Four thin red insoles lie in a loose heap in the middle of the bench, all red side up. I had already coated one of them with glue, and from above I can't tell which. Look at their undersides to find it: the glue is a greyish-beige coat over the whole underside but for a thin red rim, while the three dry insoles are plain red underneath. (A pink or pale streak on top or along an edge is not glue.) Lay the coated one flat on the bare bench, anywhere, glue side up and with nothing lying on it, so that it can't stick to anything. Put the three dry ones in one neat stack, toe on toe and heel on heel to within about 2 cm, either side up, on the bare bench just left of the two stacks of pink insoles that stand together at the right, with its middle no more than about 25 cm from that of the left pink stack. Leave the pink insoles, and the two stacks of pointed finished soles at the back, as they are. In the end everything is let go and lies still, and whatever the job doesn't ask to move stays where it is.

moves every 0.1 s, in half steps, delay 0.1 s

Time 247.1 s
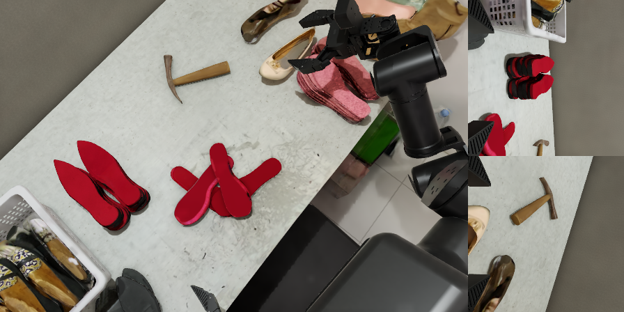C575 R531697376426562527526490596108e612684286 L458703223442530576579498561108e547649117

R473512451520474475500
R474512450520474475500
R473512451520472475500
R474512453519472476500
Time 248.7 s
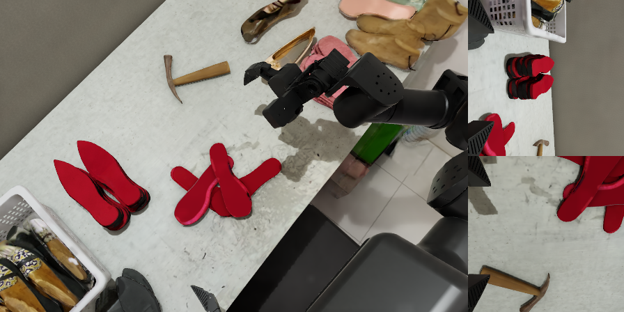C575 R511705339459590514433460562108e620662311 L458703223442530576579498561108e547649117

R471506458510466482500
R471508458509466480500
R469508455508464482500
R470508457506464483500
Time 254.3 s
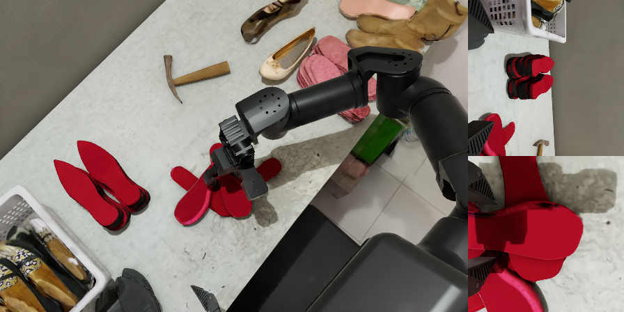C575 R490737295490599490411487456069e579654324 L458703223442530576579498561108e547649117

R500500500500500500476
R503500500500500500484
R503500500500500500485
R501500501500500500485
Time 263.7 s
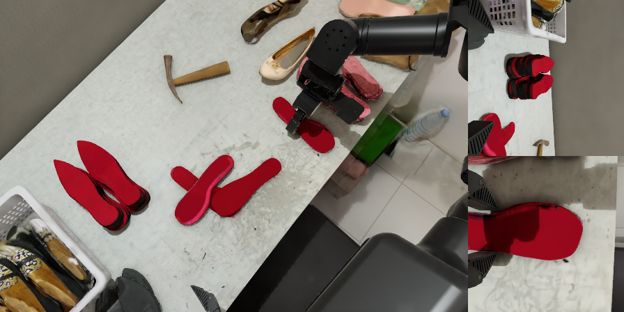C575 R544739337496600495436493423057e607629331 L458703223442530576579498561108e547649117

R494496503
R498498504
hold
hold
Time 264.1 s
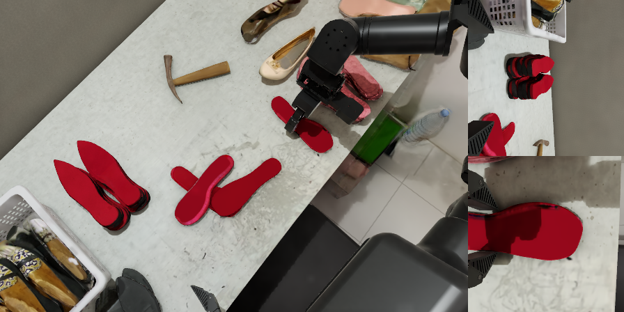C575 R543739338494600495436492424057e607628331 L458703223442530576579498561108e547649117

hold
R500500500500502500517
R500500500500500500517
R500500500500500500515
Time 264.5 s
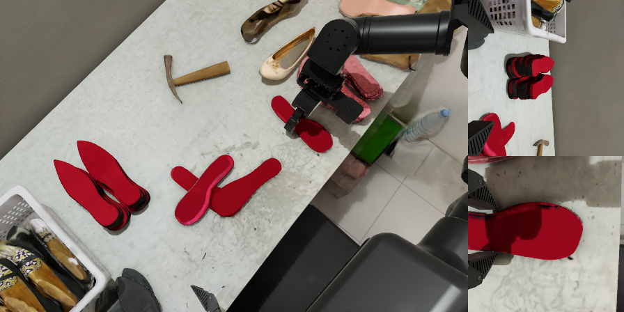C575 R543739338494600495435492424063e608628331 L458703223442530576579498561108e547649117

R500500500500500500506
hold
hold
hold
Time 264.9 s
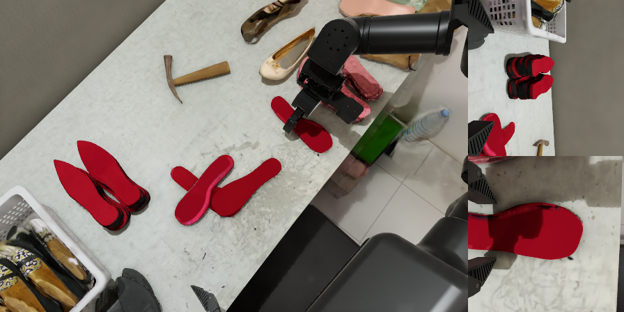C575 R543739338494600495435492424072e608628331 L458703223442530576579498561108e547649117

hold
R500470500
R500442500
R493422498500506500500
R487418495500510500500
R483440488501518501500
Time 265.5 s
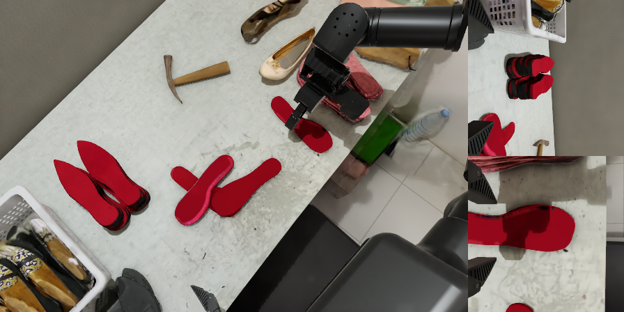C575 R543728337496600494433493426072e611625330 L458703223442530576579498561108e547649117

R481460483501526501500
R481484471499532499500
R480496467497536497500
R481502463499536496500
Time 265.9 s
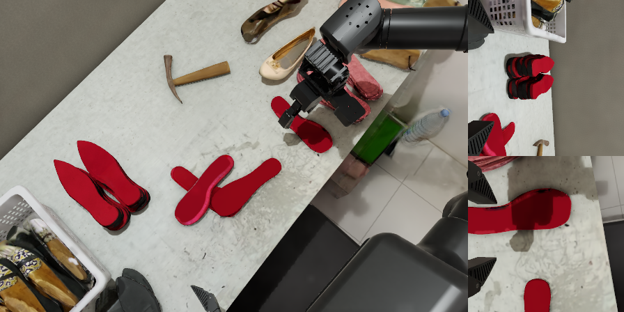C575 R539720333495600496419493441072e615623329 L458703223442530576579498561108e547649117

R483502461499536496500
R481502460497536497500
R480504461499536499500
R480504461500536497500
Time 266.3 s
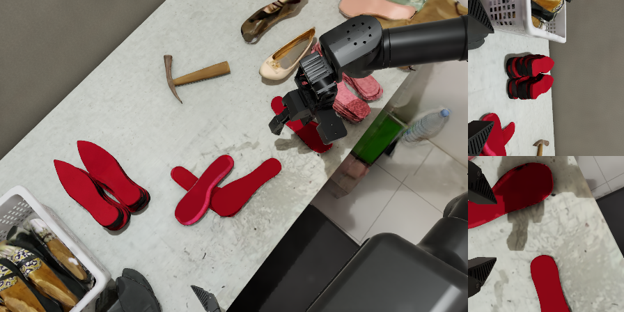C575 R534720326495600496406494466072e617624328 L458703223442530576579498561108e547649117

R481502460499536496500
R478502460497536497500
R477502458499536499500
R477500458500536497500
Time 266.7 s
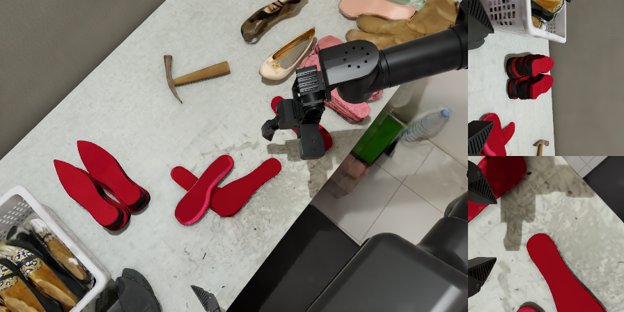C575 R530721320497600497400497494072e615625329 L458703223442530576579498561108e547649117

R477500458500536497500
R476500460499534499500
R473500460499534499500
R473500460500536500500
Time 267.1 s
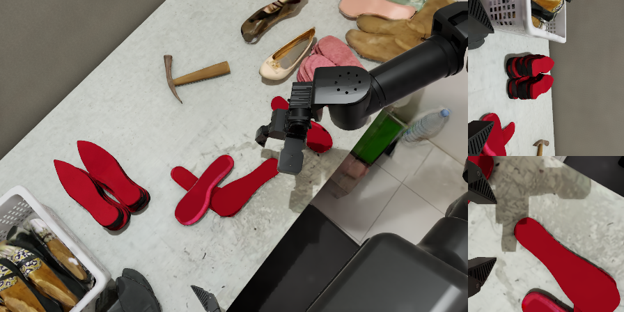C575 R526721313498600498402499521072e608628331 L458703223442530576579498561108e547649117

R471498458500536500500
R474500458499534499500
R470498460500534500500
R473500460500536500500
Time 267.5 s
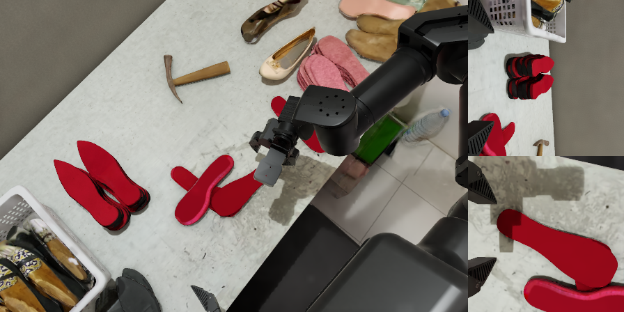C575 R521721306499600499412500547072e596633332 L458703223442530576579498561108e547649117

R473500460500534500500
R481500471500520500500
R482500473499516501500
R485500481500520500500
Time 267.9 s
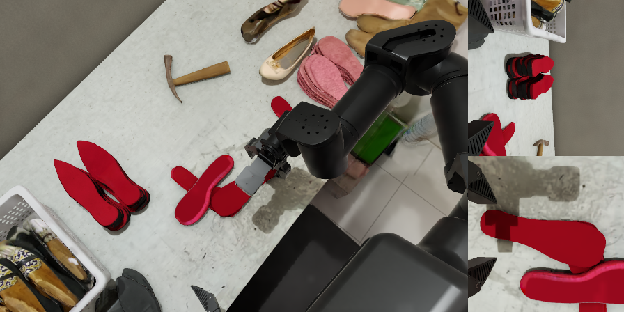C575 R518721300500600499423500564072e585640331 L458703223442530576579498561108e547649117

R482496484503520500500
R480486488506522500500e426432510
R483482488503518500500e442442506
R482480487503518500500e449460502
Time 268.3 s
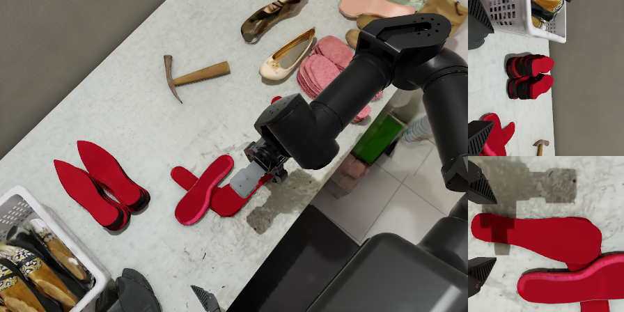C575 R517723298500600499429501570072e578636332 L458703223442530576579498561108e547649117

R479484490501518501500e459478498
R480492491501516501500
R487498493501512501500
R492500491500506500500e486490500
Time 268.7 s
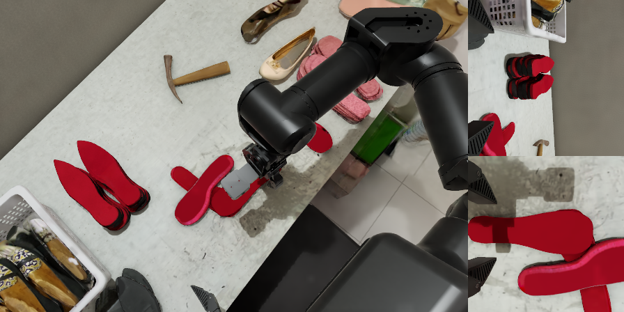C575 R514721295500600500437500578072e571632331 L458703223442530576579498561108e547649117

R496500498e493484501
R496498504
hold
hold
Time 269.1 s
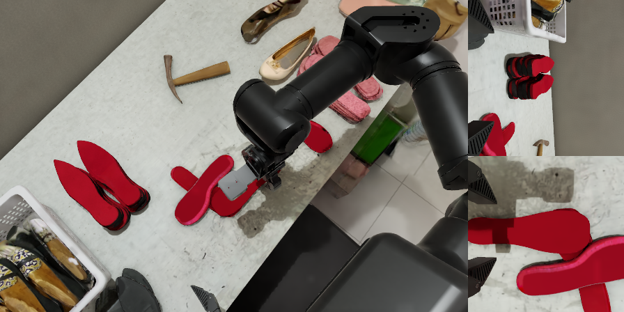C575 R514721295500600500439500579072e570631331 L458703223442530576579498561108e547649117

hold
R497518500
R500534500497500503500
R506550494494500503500e517498503
R509552497496500504500e514490506
R508544503
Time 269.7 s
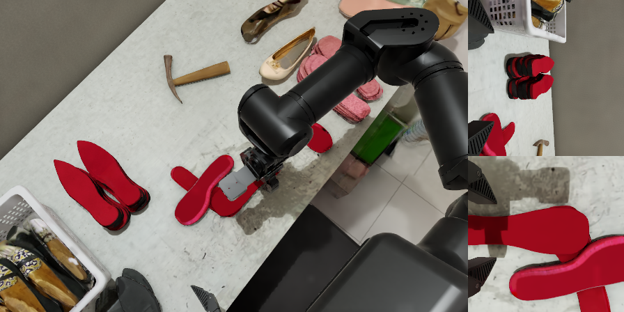C575 R512728294497600498439500579072e571632331 L458703223442530576579498561108e547649117

R507526502
R504522499
R501524499499500501500e499490501
R504524496e499486501
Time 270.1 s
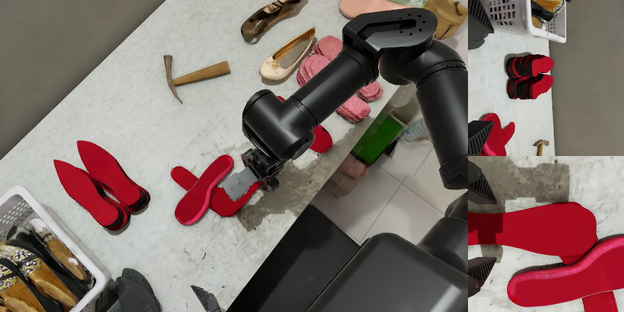C575 R513733295496600498439499579072e572632332 L458703223442530576579498561108e547649117

R504518502
R500514500499500501500
R499510501
R503512500
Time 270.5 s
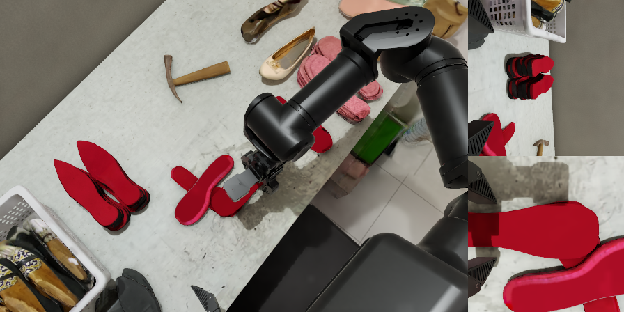C575 R513737295495600497439499579072e572631332 L458703223442530576579498561108e547649117

R503514500
R504516499
R503510497e494494500
R502504496e493492501
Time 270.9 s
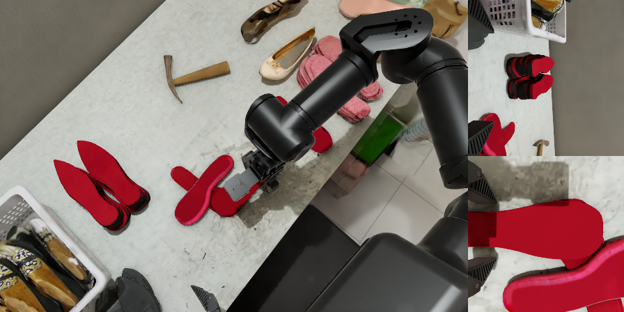C575 R514739295495600497439500579072e572632332 L458703223442530576579498561108e547649117

hold
hold
hold
hold
R500500500500500500467
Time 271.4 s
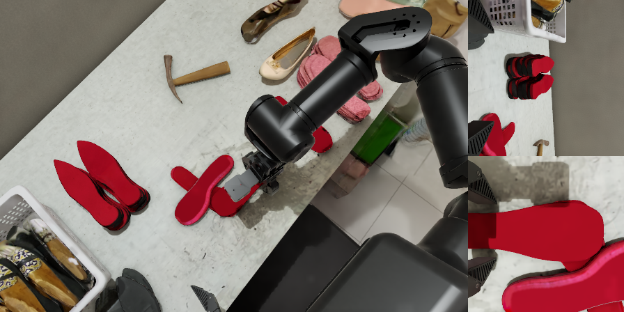C575 R514739294495600497439500579072e571631332 L458703223442530576579498561108e547649117

R500500500500500500467
R500500500500500500474
R500500500500500500488
R500500500500500500488
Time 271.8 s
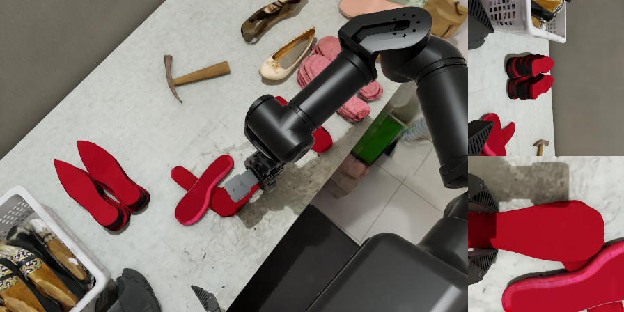C575 R514739294495600497439500579051e572631332 L458703223442530576579498561108e547649117

R500500500500500500489
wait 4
R500486500
R500472500
R497442503499498501490
R497420506498496504490
R496416510493492513490
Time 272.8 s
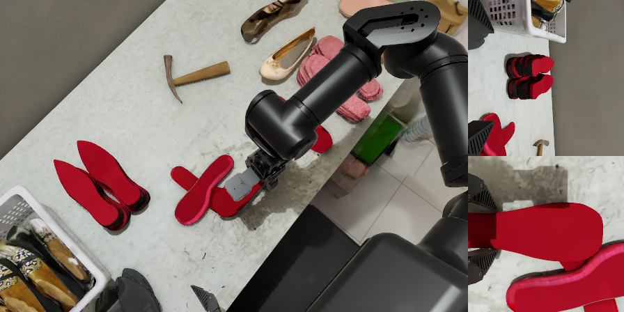C575 R514732294496600495438501578051e574627333 L458703223442530576579498561108e547649117

R500426511487486518490
R505440514482482522490e614456507
R510450513482480525490e627470497
R515454516482482525490
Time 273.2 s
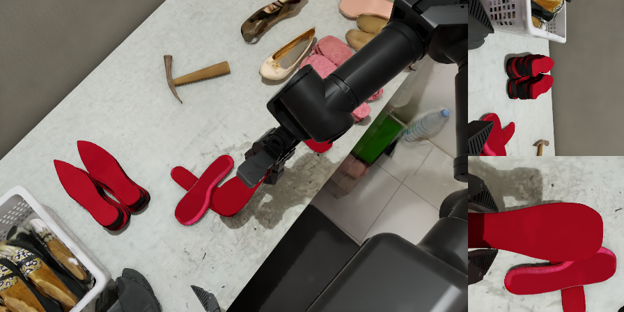C575 R513718295484597484429500570051e591619334 L458703223442530576579498561108e547649117

R515456513481482526490
R512456513482482528490
R514458512484482529490
R512458516484484529490
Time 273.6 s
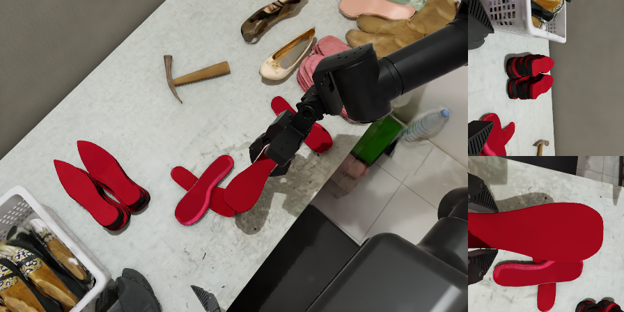C575 R515708297469589467419493559051e615619329 L458703223442530576579498561108e547649117

R514460517484486529490
R514460517487486529490
R512462516487486529490
R512462516486486532490
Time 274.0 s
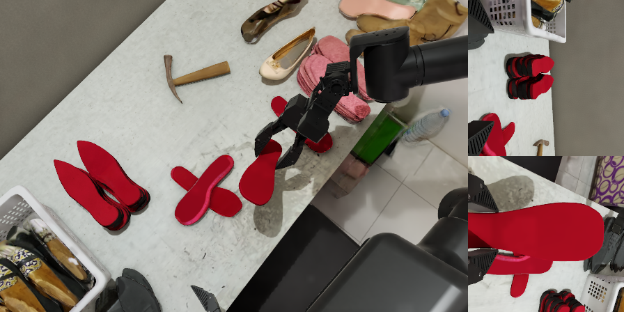C575 R517698298455576453415480549051e629621322 L458703223442530576579498561108e547649117

R514462517486486532490
R514464517488488531490
R512462516489490532490
R511462514489490535490
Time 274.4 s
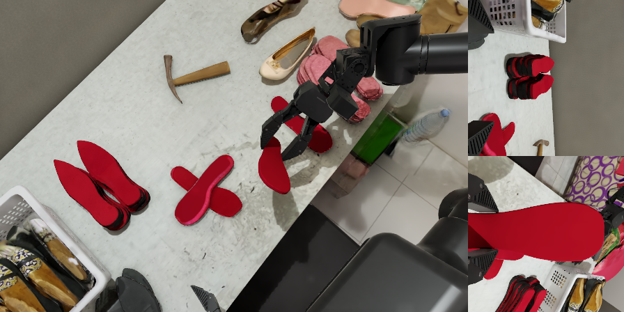C575 R518689301444559441417463542051e632623320 L458703223442530576579498561108e547649117

R511464514489490535490
R512466513489492532490
R511464512489492532490
R510470510492494530490
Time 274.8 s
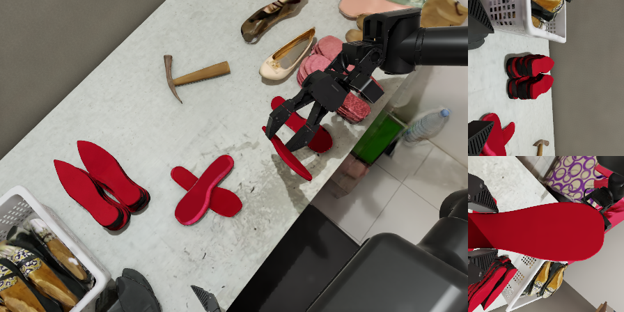C575 R520679303435537433427445540051e628623322 L458703223442530576579498561108e547649117

R508478509495494524490
R507494504497496511490
hold
R501504499
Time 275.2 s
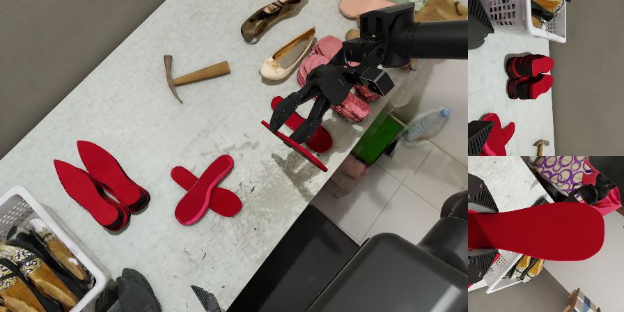C575 R521675305433526430434436540051e623625325 L458703223442530576579498561108e547649117

hold
hold
R499500496 L504490513494508500500
R496498496 L506480524489516500500
R492496494497502500490 L509462538484526501500e415482446
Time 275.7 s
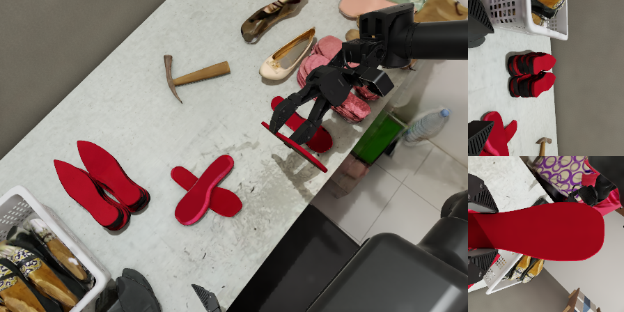C575 R521675304433526430434437540051e623625325 L459703224445532577581500558108e544648115

R489494491 L512458544482532501500e394486441
R485492487494500500490 L514452550482536504500
R481490485493500501490 L510452548486536505500
R475488480493500501490 L509448550490538507500
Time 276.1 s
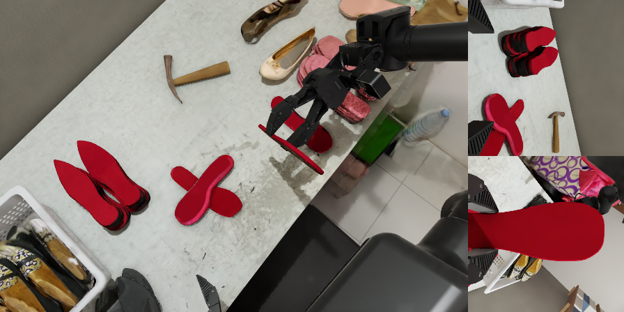C575 R518674302433523430434438542051e622625326 L462696233464543583592505538108e527648107

R475488474492502500490 L506450550490536507500
R470484471490502501490 L506452550494536508500
R467482468489500503490 L507452548497538508500e375524511
R465484467489500503490 L509462544500538508500e374510515
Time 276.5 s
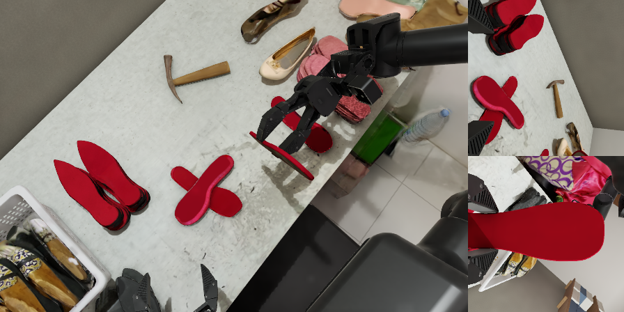C575 R513671297432518429435440547051e620625327 L465688243486548587599508512108e506655108

R467484468489500503490 L507466543501538510500
R467482468490500501490 L512472541504536507500
R464482468490500501490 L510474540506536506500
R465482467489500503490 L517480539510536504500
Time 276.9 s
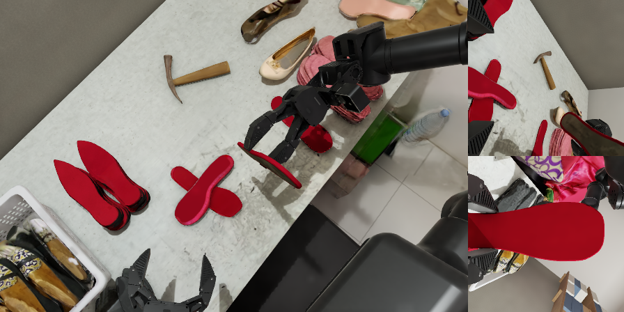C575 R506668291431512429436443552051e616626328 L469681251508546588598513484108e484655112

R465484467489500503490 L517482539511534506500
R467484468487500501490 L520488536513534505500e421478533
R467482468487500501490 L519488537515534505500e423476538
R468484470490500501490 L519492534517532503500
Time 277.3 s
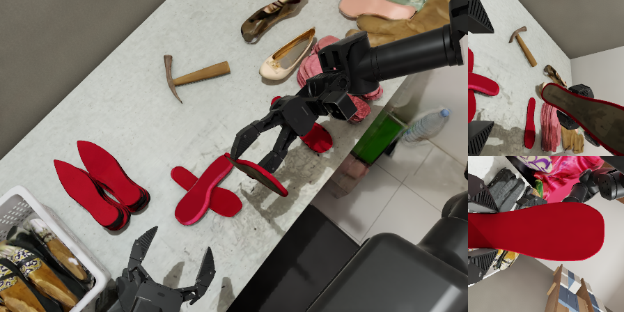C575 R499665285430505428437447557051e611627330 L473677259529538588590519462108e468653118

R470484471493498501490 L519490534520530503500
R478488480493498501490 L519490534523530503500
R486492486 L519488537525528503500
R494498494 L519484540528526501500
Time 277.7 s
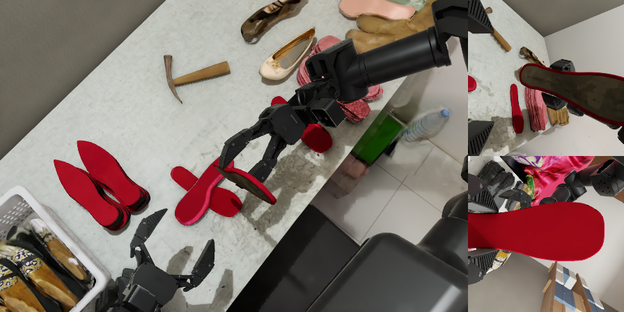C575 R494662280431501428437450560051e607627331 L478675265548527584579529446108e459657128

R497498497 L519484537527522499500
L508490526517512500500
L508492520516510502500
L511490520517510500500
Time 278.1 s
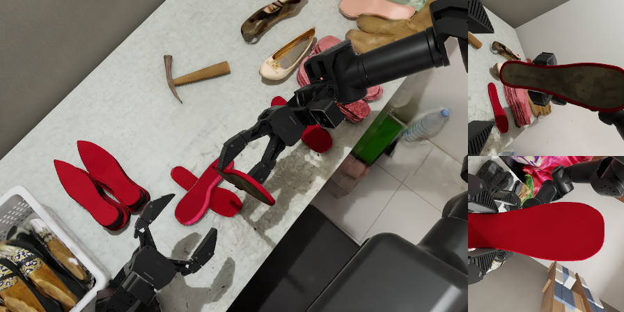C575 R493662279431500428437450560051e606628332 L481672271559514580571538441108e461670140

L511494520516510499500
L507494516514508500500
L504496510508504500500
L504496510507504499500
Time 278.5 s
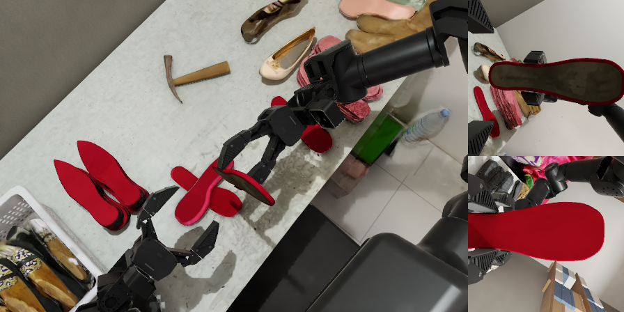C575 R493662279431500428437450560051e606628332 L483671274564506577567544441108e462676147

L507496510508506500500
L507496513511506500500
L507496513511506500500
L504498507506502500500
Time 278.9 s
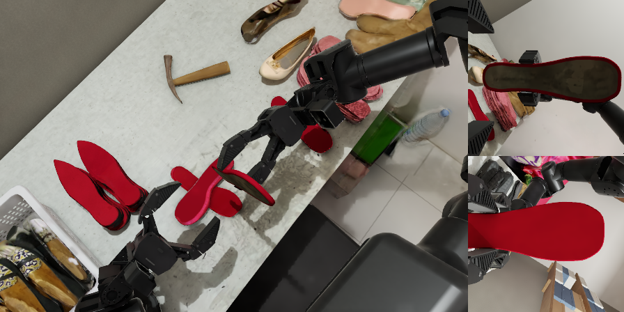C575 R493662279431500428437450560051e606628332 L484670276567501575565548441108e463678151

hold
hold
hold
hold
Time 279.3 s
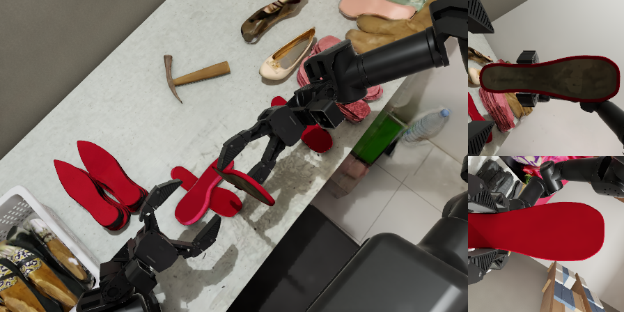C575 R493662279431500428437450560051e606628332 L485669277567499574565549442108e464680153

L510502510500500500472
L519500523500500500472
L528498529501502499476
L528496526501502499487
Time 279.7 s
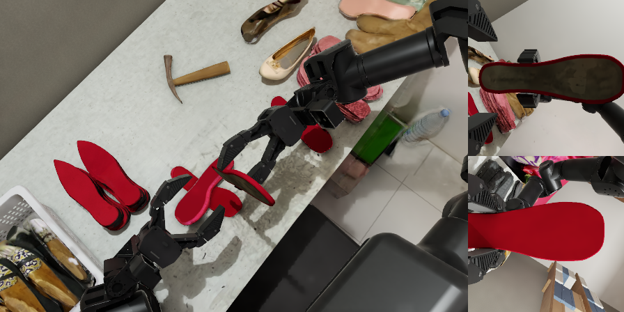C575 R493662279431500428437450560051e606628332 L487670279567500574565549442088e464680155

L522498523
L519496517
L512496510
L511496509
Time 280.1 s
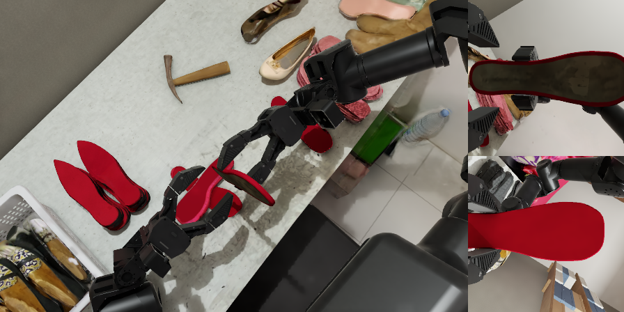C575 R493662279431500428437450560051e606628332 L491670283567500574565549442081e465682158

L511498512
L512496513
L512496513
L512496513
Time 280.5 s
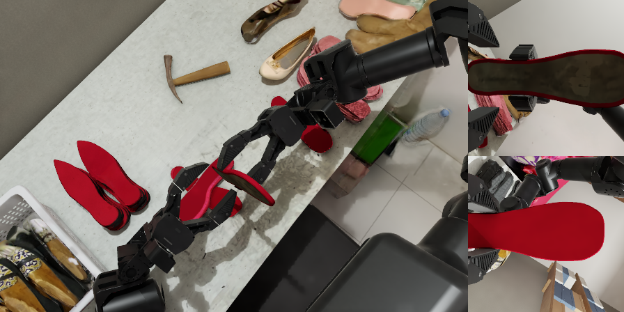C575 R493662279431500428437450560051e606628332 L492670285567500574565549442081e466683159

L510498507500500500460
L506498503500500500460
L501498501500500500464
L501498501500500500482
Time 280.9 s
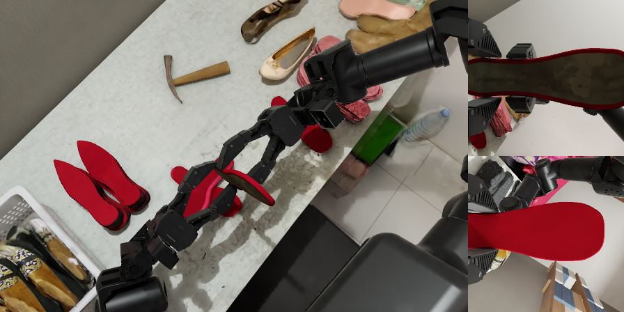C575 R493662279431500428437450560051e606628332 L494670286567500574565549442052e466683160

L501498501500500500488
L501500501500500500489
L500500500500500500489
L500498500
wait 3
R500500500500500500525
R500500500500500500525
